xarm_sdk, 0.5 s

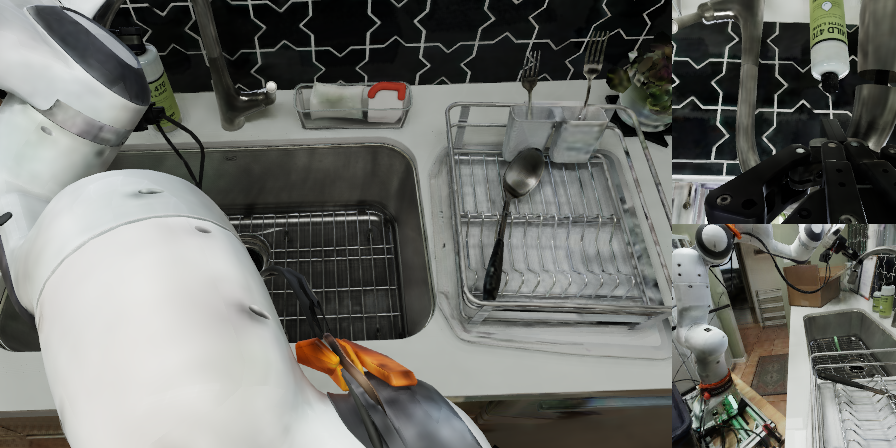R 744 -247 325, 53 -53 -66, 70 71 0, 0. Camera 138 -32 778, 37 -38 -85, -74 -67 -2
arm.set_servo_cartesian([743.8, -246.6, 325.4, -179.6, 48.7, 135.8])
arm.set_gripper_position(0)

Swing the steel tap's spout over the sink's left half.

arm.set_servo_cartesian([747.8, -242.7, 323.7, -179.7, 47.6, 134.8])
